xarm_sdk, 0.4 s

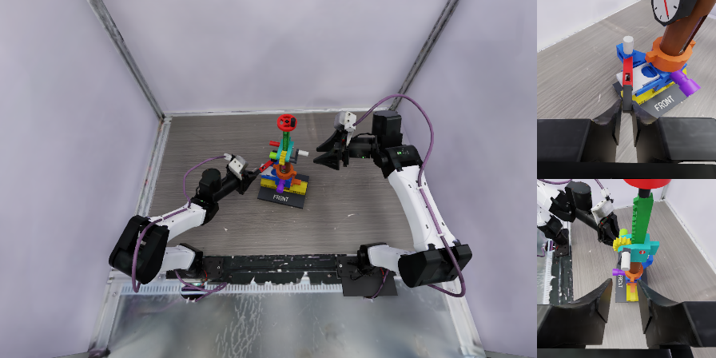R 268 -122 329, 25 94 -25, 97 -25 1, 39. L 310 96 140, 68 -71 -21, -72 -69 1, 17. Camera -164 11 956, 49 2 -87, -1 -100 -3
right.set_servo_cartesian([267.7, -122.2, 328.6, 176.8, -75.5, 78.5])
right.set_gripper_position(372)
left.set_servo_cartesian([310.1, 95.6, 139.7, 178.1, -78.0, -44.3])
left.set_gripper_position(161)

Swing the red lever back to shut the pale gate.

right.set_servo_cartesian([267.6, -122.2, 328.6, 177.4, -75.5, 78.1])
right.set_gripper_position(379)
left.set_servo_cartesian([309.9, 97.0, 134.5, 181.1, -77.0, -49.1])
left.set_gripper_position(158)
